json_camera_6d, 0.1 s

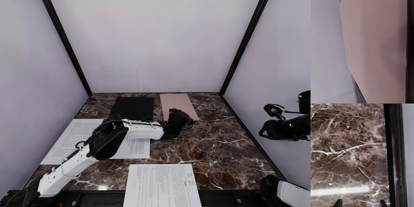R 472 129 483, 4 43 90, 100 5 -7, 38. L 118 76 728, 14 -34 93, -7 93 35, 84. Camera 582, -1 -76 -64
{"right": {"position": [0.472, 0.129, 0.483], "rotation": [0.076, -0.900, 0.429, 0.996, 0.051, -0.069], "gripper": 0.038}, "left": {"position": [0.118, 0.076, 0.728], "rotation": [0.988, 0.110, -0.106, -0.066, 0.935, 0.349], "gripper": 0.084}}

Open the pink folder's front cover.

{"right": {"position": [0.472, 0.129, 0.483], "rotation": [0.076, -0.900, 0.429, 0.996, 0.051, -0.069], "gripper": 0.038}, "left": {"position": [0.116, 0.078, 0.731], "rotation": [0.988, 0.122, -0.094, -0.084, 0.937, 0.339], "gripper": 0.085}}
